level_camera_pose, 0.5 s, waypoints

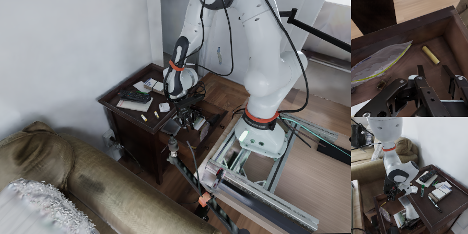R 78 858 719, 32 81 -50, -84 0 -54, 30. Camera 1090, 0 73 69, 100 0 0
R519714430532581450416500446030

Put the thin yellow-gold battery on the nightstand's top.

R517715427531579447414499449030
